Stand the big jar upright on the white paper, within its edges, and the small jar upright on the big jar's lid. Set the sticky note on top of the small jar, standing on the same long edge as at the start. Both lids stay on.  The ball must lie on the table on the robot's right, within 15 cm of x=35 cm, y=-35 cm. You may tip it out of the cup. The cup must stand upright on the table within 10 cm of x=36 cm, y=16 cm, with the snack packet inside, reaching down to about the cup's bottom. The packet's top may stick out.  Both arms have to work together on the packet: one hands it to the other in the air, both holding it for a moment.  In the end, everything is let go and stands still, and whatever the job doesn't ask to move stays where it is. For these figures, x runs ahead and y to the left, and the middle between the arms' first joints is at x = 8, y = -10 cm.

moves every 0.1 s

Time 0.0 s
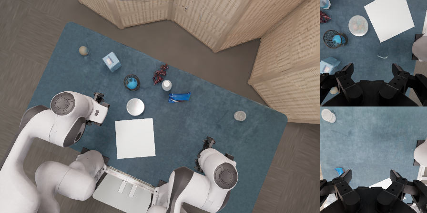C588 R544723211501600503461503408085e499642099 L428727258500600497462498408085e385641150

R494505505500499501490 L503508501500499498490
R488511509500498503490 L507517502499497495490
R481517516501497505493 L511527503498495492493
R480519518501497505500 L513531504498495491500
R478519518501497505500 L514530505499495491500
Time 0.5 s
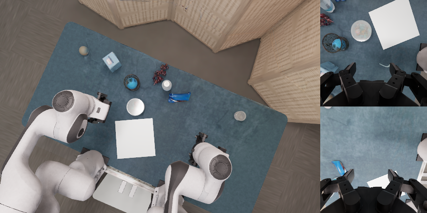C588 R536730217494600504465502406075e502639104 L433738259512599495468499405075e385639155

R478520518501497505500 L513530504499495491500
R478520519501497505500 L513530504499495491500
R479519518501497505500 L513531504499495491500
R478519518501497506500 L514531505499495491500
R479518518501497506500 L513530505498495491500
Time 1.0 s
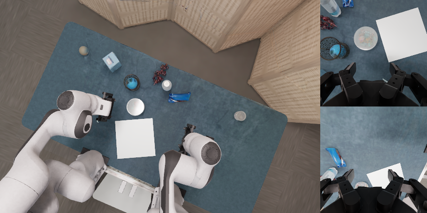C588 R526739225486599505470500405075e507636112 L439752260526596495477501403075e386636165

R479519519501497505500 L513530505498495490500
R479519519501497505500 L513530504499495490500
R478519518501497506500 L514531504499495491500
R479519519501497506500 L514531504499495491500
R479518519502497505500 L514530506499495491500
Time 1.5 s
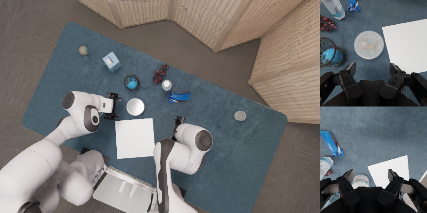C588 R513750235475597505476499403075e511634128 L446770262544590495488500401075e393634185

R478519519502496505500 L513530506499495491500
R478519518501496506500 L512525505499496492500
R479519519501497506500 L510521505499496493500
R479519520501497505500 L505510504500498496500
R478518518501497505500 L501503502
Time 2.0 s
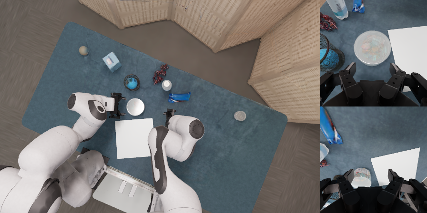C588 R502760243465594505482499402075e513634144 L450780264553585497494500400075e404635198

R477519519501497505500
R479519520501497506500
R479520519501497506500
R479519519501497506500
R478518519502497505500
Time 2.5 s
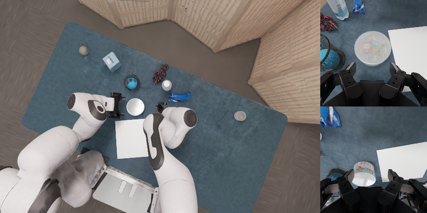C588 R492769251457590504487498401075e512637158 L450780264553585497494500400075e403635198

R479518518501497505500
R487511511501498503500
R491509510501499503500
R490507509501499503500
R488511510500498503500
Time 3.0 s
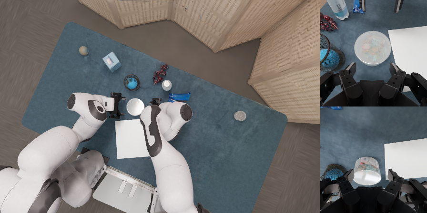C588 R483775258451587504491499400075e511642168 L450780264553585497494500400075e403635198

R491511509
R495504506
R495502504501499501500
R495504504
R495506505501500502500
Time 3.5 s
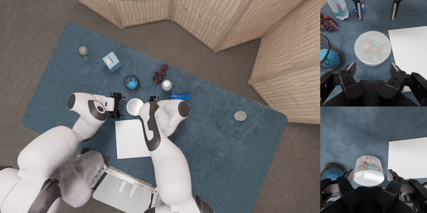C588 R480778260449586503493500400075e511644173 L450780264553585497494500400075e403635198

R496506505
R496505505500499502500
R495504505
R497503504
hold
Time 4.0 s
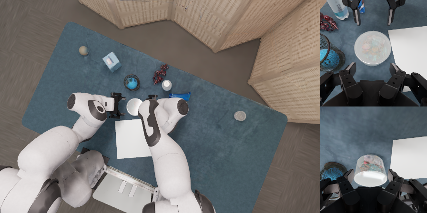C588 R478780262447585503494499400075e511646176 L450780264553585497494500400075e404635198

hold
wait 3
R501508500 L502507501
R502515501 L503514501
R501526501 L504525502
R499529502 L505529502
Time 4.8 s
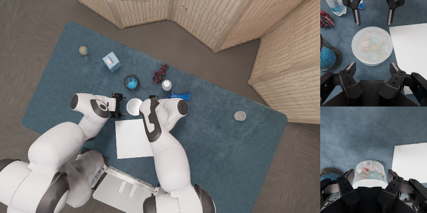C588 R479787262447585503494499400075e511649180 L451786264553585496494500400075e409637203

R494527502 L506528502
R490522502 L508524501
R488510502 L511513501
R489503502 L512504501
R489499502 L512499501
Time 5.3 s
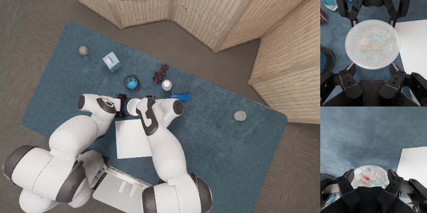C588 R474794263447585503494500400075e510653186 L455794264553585497494500400075e418641210

R490500501 L510500500
R493501499 L507501500
R493500499 L507500500
R493492499 L507492500
R493483499 L507483500
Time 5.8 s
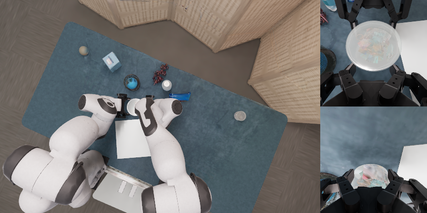C588 R474793263448585503494500400075e510653185 L455793264552585497494500400075e418641209

R493475499 L508476499
R493475498 L507475498
R493487497 L507486498
R493496498 L507495498
R493500498 L508500498
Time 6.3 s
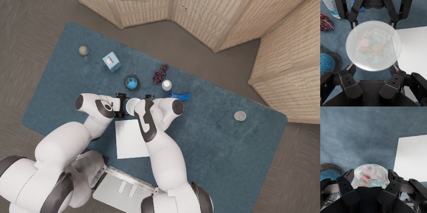C588 R474786263448585503494500400075e510648180 L455786264552585497494500400075e411637203

R493499499 L508499499
R494498500 L508498500
R494498500 L508498500
R493498499 L508499500
R493499499 L507499499
R493499499 L507499499
R495499491500502501500 L509499492499502499500
R496499482500504501500 L510499485499505499500
R498499472500506501500 L512499476499507498500
R498498469500507500500 L512498472500508498500
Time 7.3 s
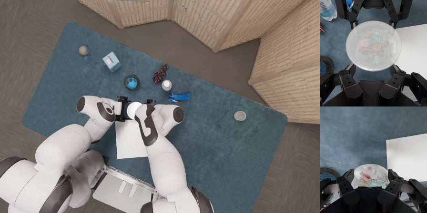C588 R475787255448585507486499401075e509646176 L457786257552585493487500401075e411637202

R498498467500508501500 L513499471500508498500
R499499468501508501500 L513499471500508499500
R498498469501507501500 L513499472500508499500
R498498470501507501500 L513499471499508499500
R498498469500507501500 L513500471499508498500
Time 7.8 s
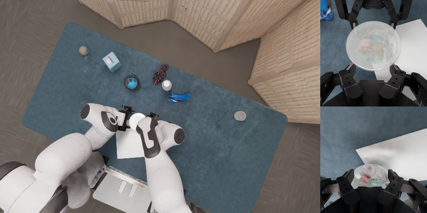C588 R478787240450586514473500404075e509641167 L459787245550586487474500403075e409636198

R498498470500508501500 L513500471499508498500
R496497483501504501500 L510499482500505498500
R494497486501503501500 L509499484500504499500
R495499486501504502500 L509499484500504499500
R496499481500505502500 L511500479499505499500
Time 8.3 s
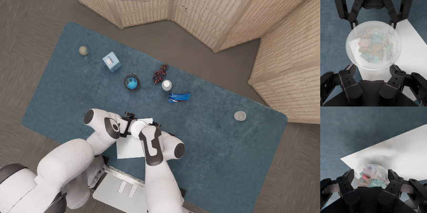C588 R479788227452585519463500407075e507638160 L462788234548586481463500407075e409635195

R495497490 L509499487499503498500
R494501498 L507502494
R493505499501501501500 L507506495499502498500
R493508498 L507508494
R494506500 L508507495
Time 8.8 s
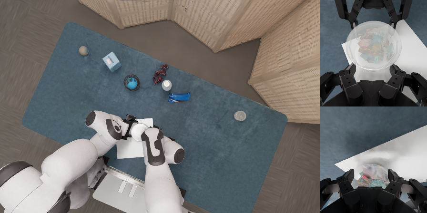C588 R480791223452585521460500408075e507638161 L462791231548585479461500408075e412636196

R494502502 L507503497
R494502502 L507504497
R494504503 L507505498
R494506503 L507507498
R494503503 L508504499
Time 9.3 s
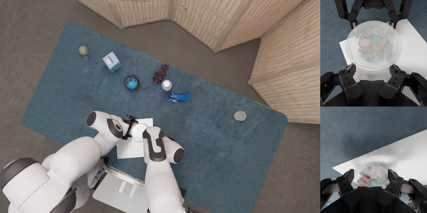C588 R480794223452585521461500408075e507640164 L462793230548585479461500408075e415637199

R494500503 L508500498
R494498503 L507499498
R494498503 L507499498
R494498503 L507499498
R494498503 L507499498
R494498503 L507499498
R494498503 L507499498
R494498503 L507499498
R502498499 L499499501
R511498495 L491499505
R520490494500499499500 L485491512499499497500
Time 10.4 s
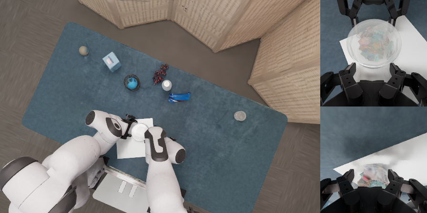C588 R481794223452585521461500408075e508640164 L461794231548585479461500408075e415637199

R523482494499497496500 L484484518499496496500
R522481505499495494506 L486482521499494494510
R524488512498494493506 L484488523499494493510
R529497518497495494500 L482495524499494493507
R529499519498495494500 L481497526499494493500
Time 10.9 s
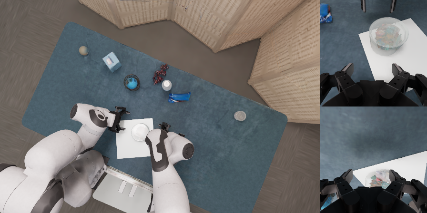C588 R496787227460591515470503405081e510637156 L451787244560579484472502404085e405636199

R526499519498495494500 L482498525499494493500
R525498519498495494500 L482498526499495493500
R526498520498495494500 L482497527499494493500
R527499520498495494500 L484498528499494494500
R524499522498495494500 L487498529500494493500
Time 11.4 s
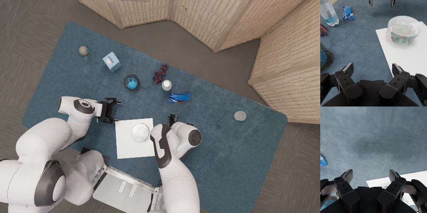C588 R510786238470595510479504402081e514638161 L442785258570571491484503401085e404638207

R522498524498495493500 L489498530499494493500
R520498526498495493500 L492498532499494493500
R519499526498495493500 L494498533500494493500
R517499528498495494500 L499498534500493493500
R515498529498495494500 L500498533499493493500
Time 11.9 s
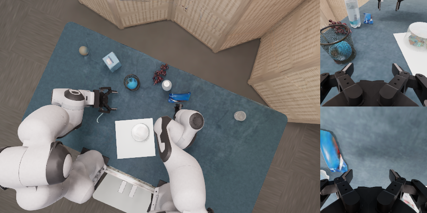C588 R520785252481598506490504401081e516642168 L439783274579562499497502400085e407642217

R513498530497495493500 L502498533499494493500
R511499531498495493500 L503498534499494493500
R510499531498495493500 L503498534500493494500
R510499529498495494500 L504498532500494494500
R507499518498497496500 L503499520500496496500
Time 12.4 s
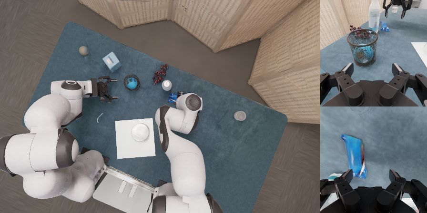C588 R525784267491600502499502400081e516646177 L440782290584553507508501400085e409647225

R505499515499498497500 L502501514500498497500
R506499513499498496500 L501500511500498497500
R506499516499498496500 L502499513500498497500
R504500514499498497500 L501500511500498498500
R503501507 L502500506
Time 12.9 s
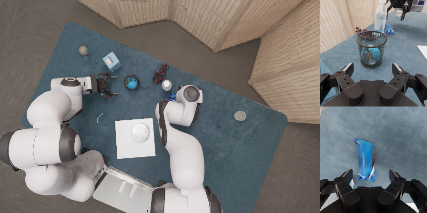C588 R527783274496600501503501400081e516649181 L440782295586551509511500401085e410649228

R503500505499499498500 L501500503
R503500505
R503499508499499498500
R503500507
R503500507499499498500
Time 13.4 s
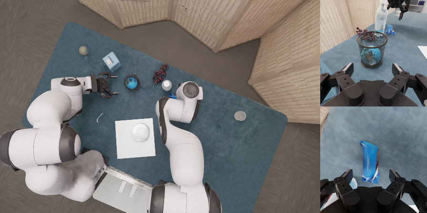C588 R529783277498600501505501400081e516651183 L441781295586550509511500401085e410649228

R503500506
R502500504
hold
hold
hold
R505508499 L505507500
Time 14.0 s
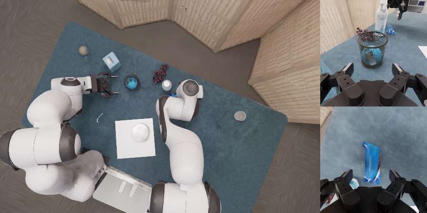C588 R529783279499600500505500400081e516652185 L441782295586550510511500401085e410650229

R510515499500499499500 L509513501
R515524500 L515521502
R515527501 L517523504
R509523502 L520523504
R501517502 L521521504
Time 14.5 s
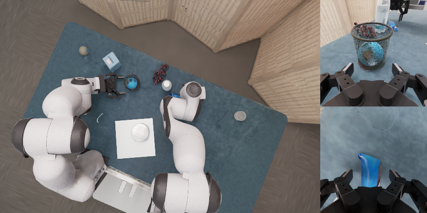C588 R535795278500600500506500400081e518657190 L449792296586549509511500401085e415656235

R497511501 L523512504
R499510501 L525505504
R501507501 L520501503
R500502501 L514501502
R500498501500499500460 L509501502
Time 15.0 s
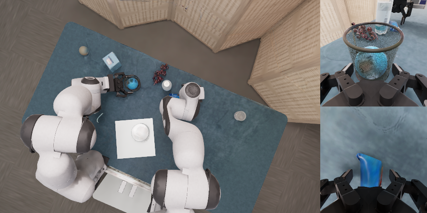C588 R535798278500600500507500400079e518659192 L459795298586549510511500401085e419659236

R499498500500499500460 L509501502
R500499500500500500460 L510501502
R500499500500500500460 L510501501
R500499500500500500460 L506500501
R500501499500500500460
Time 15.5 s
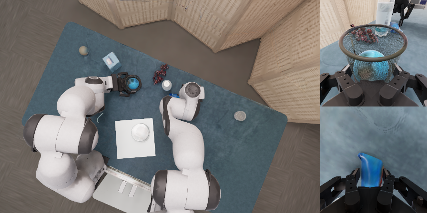C588 R535797279500600500507500400049e518659191 L464795298586550510511500401085e421659236

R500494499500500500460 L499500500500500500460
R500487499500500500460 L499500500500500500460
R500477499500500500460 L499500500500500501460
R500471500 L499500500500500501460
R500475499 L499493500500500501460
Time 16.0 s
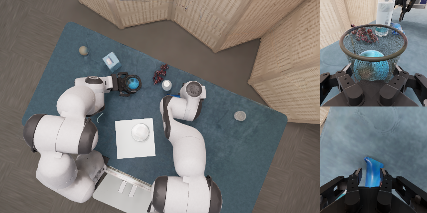C588 R535789279500600500507500400037e518655188 L464795298586550510511500401083e421658236

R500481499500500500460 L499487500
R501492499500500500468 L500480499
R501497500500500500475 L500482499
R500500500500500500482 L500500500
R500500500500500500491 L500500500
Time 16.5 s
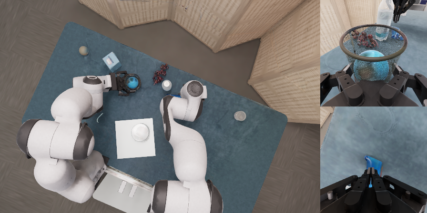C588 R535785278500600500507500400002e518653185 L463790298586550510511500401083e419655232

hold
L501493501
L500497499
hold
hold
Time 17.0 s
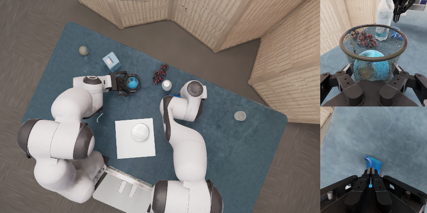C588 R535785278500600500507500400002e517653185 L463789298586550510511500401083e419655232

hold
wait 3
R492498499500502500540 L500494499
R486496497500503500540 L500489499
R484495496500503500540 L500487498
R493497496500502500540 L499494499
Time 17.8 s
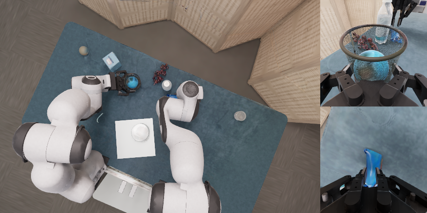C588 R530784278500600500504500400021e516652184 L463785298586550510511500401083e418652230

R497498498500501500540 L500497499
R495499498500502500540 L500497500
R491498498500502500540 L500495500
R491497497500501500535 L499495500
R493497497500502500527 L499495500
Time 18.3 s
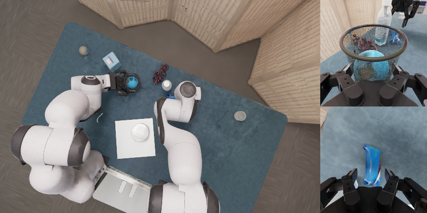C588 R527783277500600500501500400066e515651183 L463783298586550510511500401083e417651228

R494497497499502500519 L500495500
R495499498499501500511 L500497500
R498499499
hold
hold
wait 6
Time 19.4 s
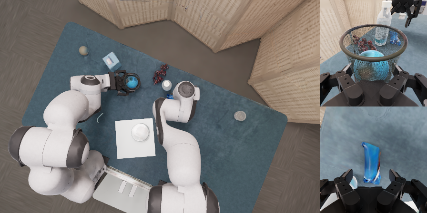C588 R525783277500600500500500400081e514651183 L463782298586550510511500401083e416650227

R505507499
R510514499500499500500
R514524500
R514529501501498500500
R507525502
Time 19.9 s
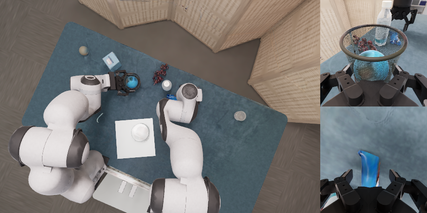C588 R530791276500600499501499400081e516654187 L463782298586550510511500401083e416650228

R501519503
R498513503
R499512502
R501507502
R500502502
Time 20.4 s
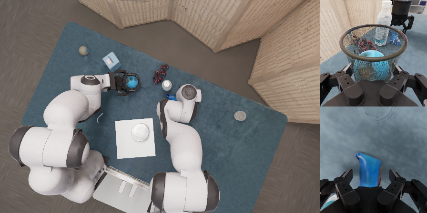C588 R531798276500600500502500400081e517658191 L463782298586550510511500401083e416650228

R500499502500500500460
R500500500500500500460
R500500500500500500460
R500500501500500500460
R500500501500500500460
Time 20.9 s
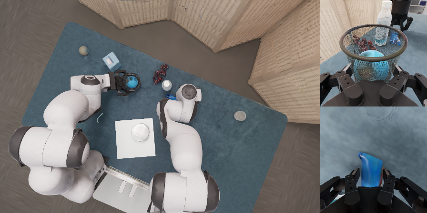C588 R531798276500600500502500400052e517658191 L463782298586550510511500401083e416650228

R500501500500500500460
R500495500500500500460
R500488500500500500460
R500477499500500500460
R500471499
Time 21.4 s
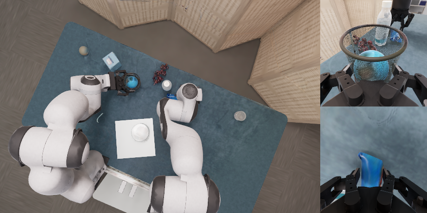C588 R531792277500600500502500400049e516655188 L463782298586550510511500401083e416650228

R500476498
R500482499
R500493499
R501497499
hold
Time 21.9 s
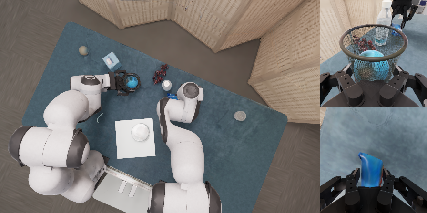C588 R531785276500600500502500400049e516652184 L463782298586550510511500401083e416650228

hold
hold
hold
R503491498501502503490 L504500493500501504490
R506482496501504506490 L508499486500502509490
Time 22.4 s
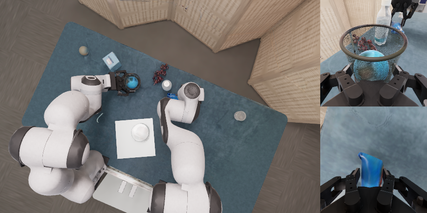C588 R532784276498600501499501400049e517651183 L464782297584553509510501401083e417649226

R510472492501506509490 L514497477500504515490
R511469490501507510490 L515495474500505517490
R509470490502507510490 L514497473500506517490
R509471490502507510490 L513498474500506517490
R510471491502507510490 L512498474500505518490
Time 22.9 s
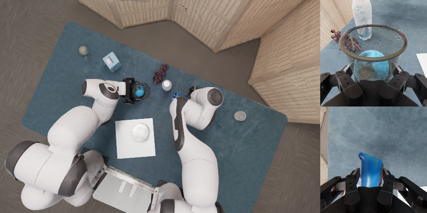C588 R538768272482598505485502401049e521644172 L472781284564576502500503400083e419643213

R510470491502507510490 L513496474501505518490
R510469491502507510490 L513496473501506518490
R509469491502507510490 L512497474500505518490
R510470491502507510490 L512497475500505518490
R511470491502507510490 L512497475501506518490
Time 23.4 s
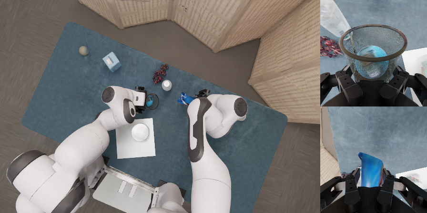C588 R544752267466593512471502404049e523639162 L480780270537593498488503401083e420639203

R511469492502507510490 L512497475501505518490
R510468492502507510490 L511497475501505518490
R509474493502505509490 L511497475501505518490
R507479494502504508490 L512497475501505518490
R503489498501502504490 L513497476502505518490
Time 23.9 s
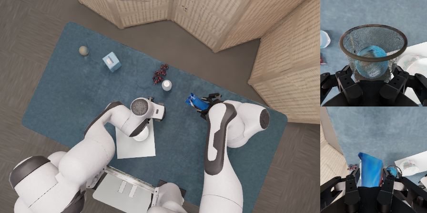C588 R549738264454587519460500408049e523637155 L487779256505600498478499403083e422639198

R500496500 L514498476503505518490
R498501501 L514500475503506518490
L516501475503506517490
L516502475504505516490
L516503475505506515490
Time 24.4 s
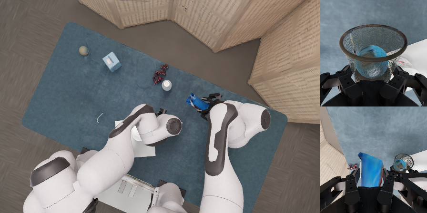C588 R549738264454587520460500408049e523637155 L495780241475597505468496405083e432642195

L515505475506506514490
L516506476507506512490
L515508478507505511490
L513507480506505510490
L509504487504504507490
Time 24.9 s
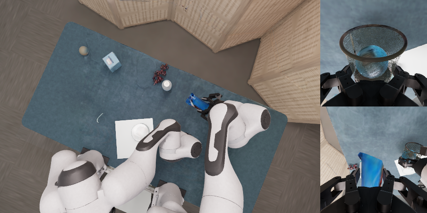C588 R549738264454587520461500408049e523637155 L502783229458589517459499409083e443648190

L505507494503502504490
L501510499
L501512499501501502490
L502504498502501503490
L501496500503500505490
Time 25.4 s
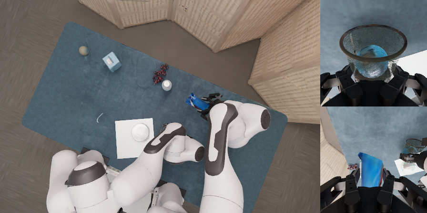C588 R549738264454587520461500408049e523637155 L504788227454586521457500410083e449652189

L500493501503500506490
L500495502503500506490
L499496502503500506490
L500495501503500507490
L501494501503500507490
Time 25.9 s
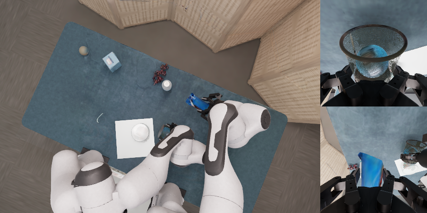C588 R549738264454587520461500408049e523637155 L504785227444579526458500409083e453655187

L501495501503500506490
L501496501503501506490
L500495501503501506490
L501495501503500506490
L501495501503500506490
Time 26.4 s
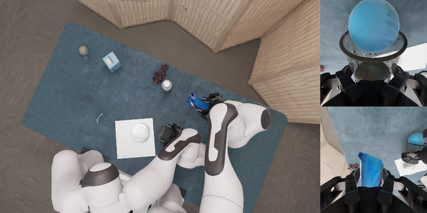C588 R549738264454587520461500408049e523637155 L505783226437571530457500410083e457659186

L500497502502500504490
hold
hold
L499499501
hold
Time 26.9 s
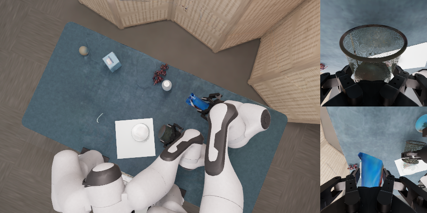C588 R549738264454587520461500408049e523637155 L505783227435569531458500409083e458660186

hold
hold
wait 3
L497496508497501496490
L494493515493502492490
L488488524490503488490
